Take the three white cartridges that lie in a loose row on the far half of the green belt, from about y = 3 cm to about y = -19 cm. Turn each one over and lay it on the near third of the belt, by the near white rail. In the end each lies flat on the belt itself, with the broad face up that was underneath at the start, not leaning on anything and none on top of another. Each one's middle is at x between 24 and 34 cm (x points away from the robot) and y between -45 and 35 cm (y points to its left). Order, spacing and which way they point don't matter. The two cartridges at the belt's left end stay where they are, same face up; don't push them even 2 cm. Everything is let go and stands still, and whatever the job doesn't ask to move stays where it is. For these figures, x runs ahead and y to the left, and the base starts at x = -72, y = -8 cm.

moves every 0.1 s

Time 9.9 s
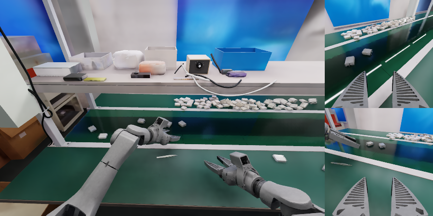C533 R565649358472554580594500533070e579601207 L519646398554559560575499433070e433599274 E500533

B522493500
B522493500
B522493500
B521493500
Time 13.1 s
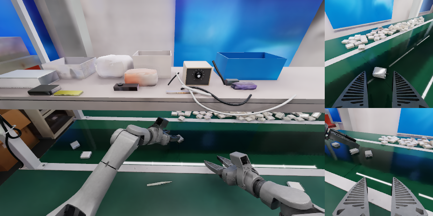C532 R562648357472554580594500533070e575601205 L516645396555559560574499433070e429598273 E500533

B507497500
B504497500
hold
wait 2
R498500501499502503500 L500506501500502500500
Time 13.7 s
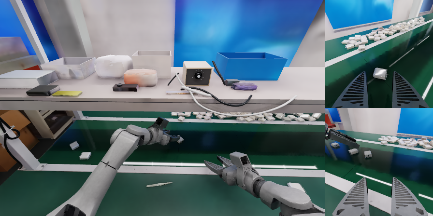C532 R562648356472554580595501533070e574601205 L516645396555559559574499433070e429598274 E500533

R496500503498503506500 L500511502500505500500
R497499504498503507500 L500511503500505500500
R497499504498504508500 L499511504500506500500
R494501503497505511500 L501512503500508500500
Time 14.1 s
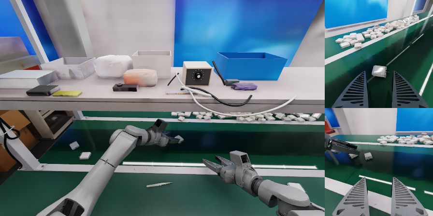C532 R560648358470553579595512528070e571603207 L516651397560559554568498427070e426596276 E500533

R495501504497505510500 L499510504500507500500
R495500504497504510500 L499510505501506500500
R494500504497505511500 L500511505501506499500
R494500504497504510500 L500511504500505499500
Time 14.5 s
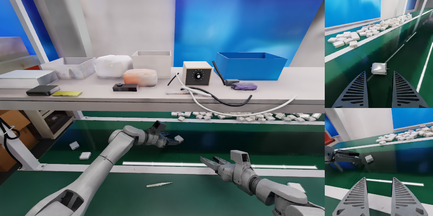C532 R557648359467552579594526522070e565604211 L516656398564559549561498421070e425593281 E500533

R494500505496505512500 L503508506
R493500506496506514500 L508506507
R491500506495506515500 L512505507
R491501506495506515500 L511506508
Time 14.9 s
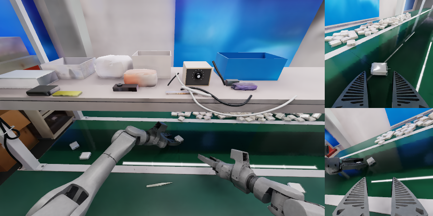C532 R554648361463550579588545513070e559606217 L519659400565559547560497420070e427591284 E500533

R491500507495505515500 L510506509
R491500506495505516500 L509506509
R491500506494506516500 L508505508501500501495
R490500506494506515500 L506504507501500501495
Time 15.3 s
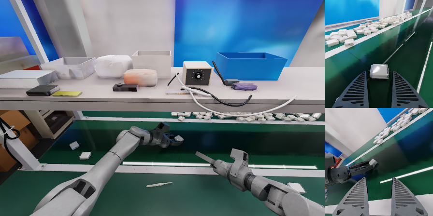C532 R551648363458547578577564503070e552607224 L522662403565559548560497420066e431590287 E500533

R489499507494505515500 L504501504501500500490
R489500507494504516500e493501519 L501499502501500500490
R488499507494504516500e496501518 L500499501501500500490
R492502505493504514500 L499500501501500501490
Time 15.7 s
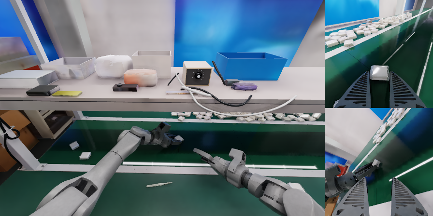C532 R548648365453544577561579493070e548607233 L523662404565559548560498420050e431590288 E500533

R490501506493504514500 L499500501501500501490
R488499507493504515500 L500500500500500500490
R487498507494504516500e492498521 L500500500500500500490
R486497507494503516500e498499516 L500500500500500500495
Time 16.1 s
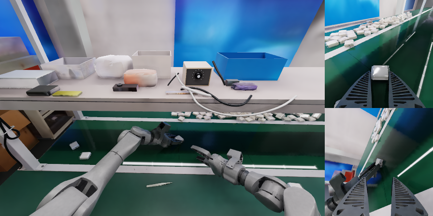C532 R543647368448540576543589482070e544606242 L523662404565559548560498420046e431590287 E500533

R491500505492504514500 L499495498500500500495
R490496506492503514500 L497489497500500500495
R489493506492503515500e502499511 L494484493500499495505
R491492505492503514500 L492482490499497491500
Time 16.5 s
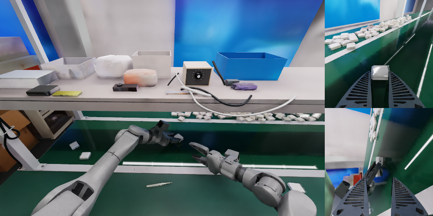C532 R540644370444536574522593471070e544606247 L521657403567556549561496421046e429592284 E500533

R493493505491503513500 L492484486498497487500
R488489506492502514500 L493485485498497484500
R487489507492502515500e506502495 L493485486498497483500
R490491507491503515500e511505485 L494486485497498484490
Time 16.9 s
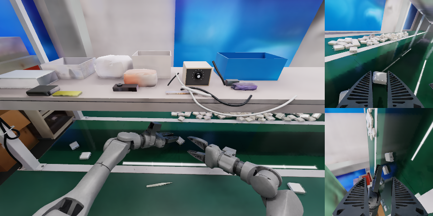C532 R535637373439531573501592462070e543605251 L518650398575542551562481424037e425596275 E500533

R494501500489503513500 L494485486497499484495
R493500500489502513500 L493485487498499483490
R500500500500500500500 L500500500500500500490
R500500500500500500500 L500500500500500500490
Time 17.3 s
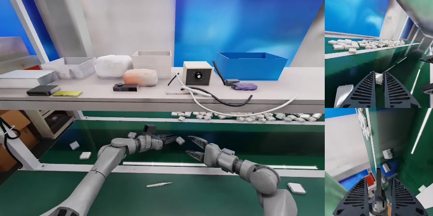C532 R534637374437530572492589455070e544606249 L517647395579534551560472425021e424598271 E500533

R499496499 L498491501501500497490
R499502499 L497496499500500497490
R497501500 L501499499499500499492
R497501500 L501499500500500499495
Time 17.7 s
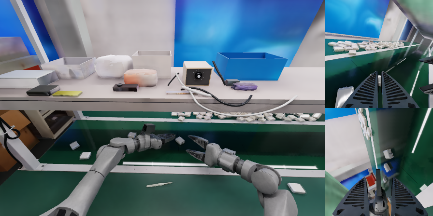C532 R535637374437530572490588454070e544606249 L517646395580532551560471425005e424598271 E500533

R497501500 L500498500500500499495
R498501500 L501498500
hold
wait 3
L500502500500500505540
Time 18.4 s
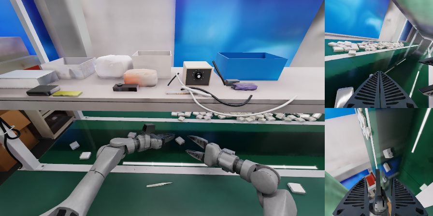C532 R534637374437530572490588454070e544606249 L517646395580532551560471425007e424598271 E500533

L500505499501501509540
L499507499502503514540
L498508500502503517537
L497505502503503517527
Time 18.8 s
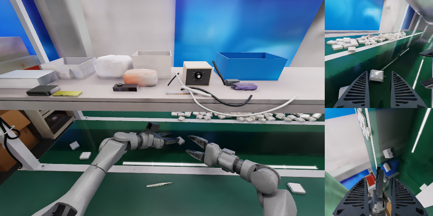C532 R534637374437530572490588454070e544606249 L517649394575546549561483422065e423596274 E500533

L497505502503504517512
L496505502502504515500
L496502503502503513500
L497503503501501508500
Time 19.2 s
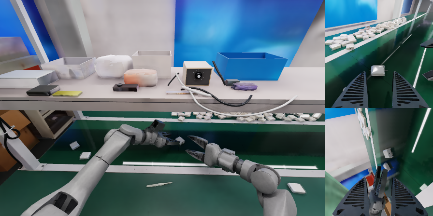C532 R534637374437530572490588454070e544606249 L517651394568558546559496419071e422593279 E500533

L497502503501500503500
L497504502
L498505501
L499505501
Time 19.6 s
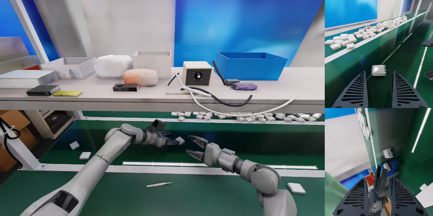C532 R534637374437530572490588454070e544606249 L517651394567558546559497419071e422592279 E500533

L499505500
L499504500
L498505500
L498505500
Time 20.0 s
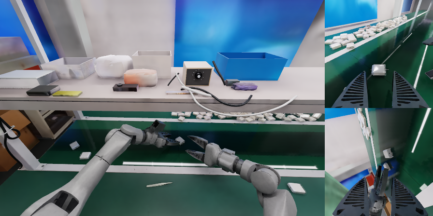C532 R534637374437530572490588454070e544606249 L517652394567558546559497419071e422592279 E500533

L499505500
L499505500
L499505500
L499505500
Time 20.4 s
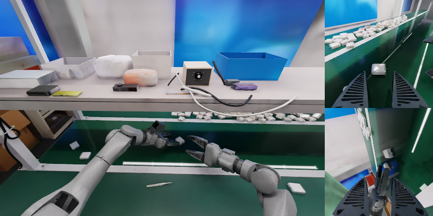C532 R534637374437530572490588454070e544606249 L517653394567558546559497419071e422593279 E500533

L499505500
L499505500
L499505500
L499504500
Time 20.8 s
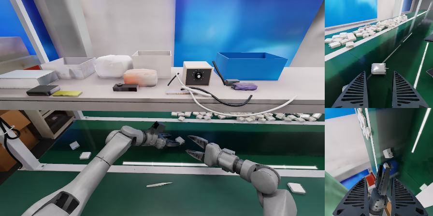C532 R534637374437530572490588454070e544606249 L517654394567558546559497419071e422593279 E500533

L499503500
L499503500
L498503500
hold
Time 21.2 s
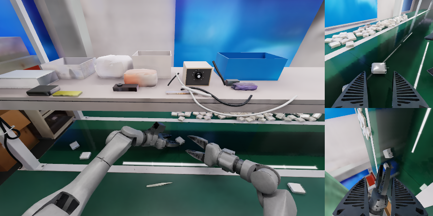C532 R534637374437530572490588454070e544606249 L517655394567558546559497419071e423593279 E500533

hold
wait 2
L502504503500498501500
L504507505501496501500
L506506502500497501500
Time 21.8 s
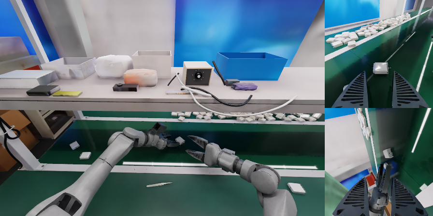C532 R534637374437530572490588454070e544606249 L517656396564559549561499421071e424594279 E500533

L506506501
L506505504
L506503506
L505500505
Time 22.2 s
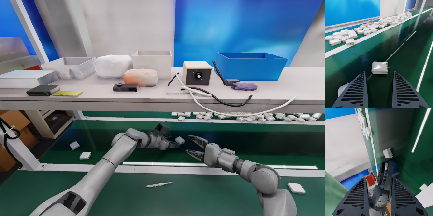C532 R534637374437530572490588454070e544606249 L519659396564560549562499421071e426594280 E500533

L504500504
L505501504
L505501505
L505500505
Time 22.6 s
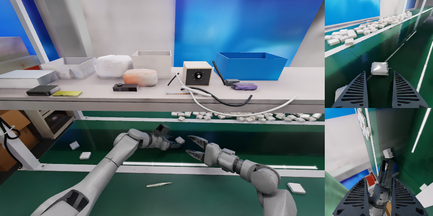C532 R534637374437530572490588454070e544606249 L521661397564560549562499421071e428594281 E500533

L504499504
L504500503
L504500504
L504500504
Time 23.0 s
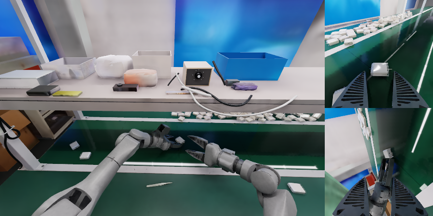C532 R534637374437530572490588454070e544606249 L522662398564560549562499421071e429593282 E500533

L503499504
L503499503
L503499503
L503499502
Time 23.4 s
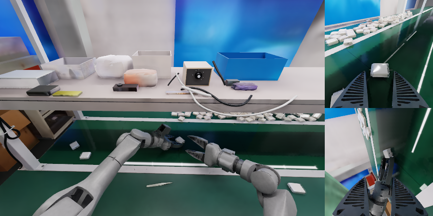C532 R534637374437530572490588454070e544606249 L523662399564559549562499421071e430593283 E500533

L502499503
L502499503
L502498502
L503498502501500499495
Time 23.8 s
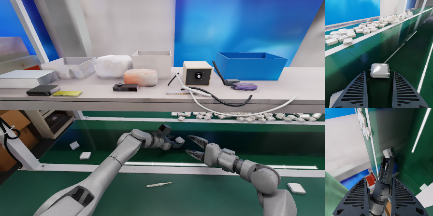C532 R534637374437530572490588454070e544606249 L523663400564559549562499421070e430593283 E500533

L503499502501500499495
L502500502500500500490
L502500502500500500490
L502499502500500500490
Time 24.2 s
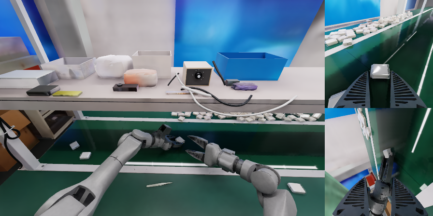C532 R534637374437530572490588454070e544606249 L524663400564559549562499421055e431593284 E500533

L503499502500500500490
L502499503500500500490
L501499502500500500490
L501498501500500500490
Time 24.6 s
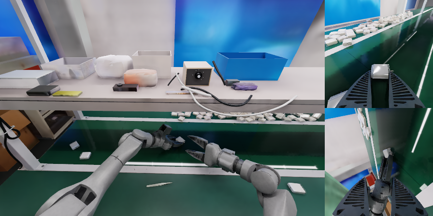C532 R534637374437530572490588454070e544606249 L524663400564559549562499421047e431592284 E500533

L501498500500500500495
L501498500500500500495
L501498501500500500495
L501499501500500500505
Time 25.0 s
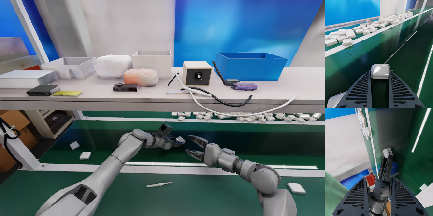C532 R534637374437530572490588454070e544606249 L524663401564559549562499421046e431592284 E500533

hold
hold
hold
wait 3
R499500500499500501500 L500500500500500500514
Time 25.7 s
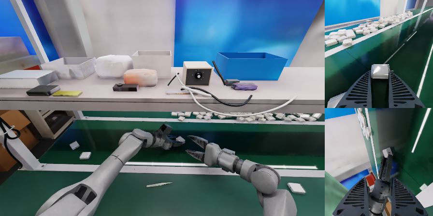C532 R534637374437530571489588454070e544606249 L525663401564559549562499421048e432592285 E500533

R498500500499500502500 L500500500500500500512
R497499501498501503500e510504489 L501500500500500500508
R497499501497501504500e513505485
R502504498497501503500 L502500501
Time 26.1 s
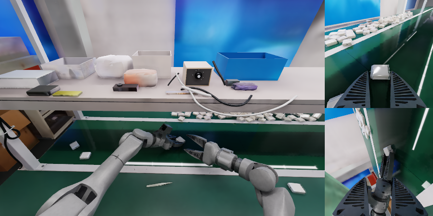C532 R533636375436529571485586452070e547607246 L525663401564559549562499421057e432592285 E500533

R501503498497501503500 L502500502
R498502499497501504500e512503489 L503499502
R497502499497500504500e516504486 L502499502
R502505498496501503500 L502499501500500500495
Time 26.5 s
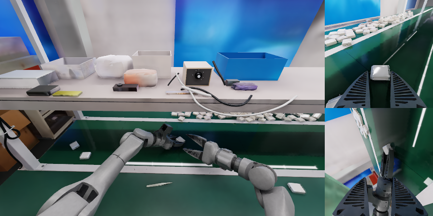C532 R532636375435528571481584449070e551608243 L525663401564559549562499421056e432592285 E500533

R500504499496501503500 L501499501501500500495
R497502498497500504500e513502490 L501499500501500500490
R496501499497500504500e518503488 L501499500500500499490
R502506498496501503500 L501499499500500499490
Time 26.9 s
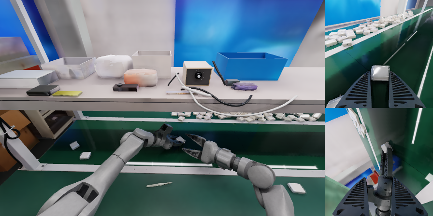C532 R531636376434527570476581446070e555608241 L525663402563559550562499422048e433592286 E500533

R500504499497501503500 L501499499500500499490
R498503499497501504500e513501492 L501499500500500500495
R497502499497500504500e517502490 L501499500500500500495
R502505498496501503500 L501499500500500500495
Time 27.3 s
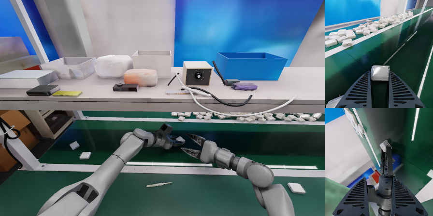C532 R530636376433526570471577444070e559609239 L525663402564559550562499422048e432592285 E500533

R500504499496501503500 L500499500500500500505
R496502498497500504500e512500495 L499494498
R496500499497500504500e516500494 L497489497
R502505499497500502500 L495488495500499497500
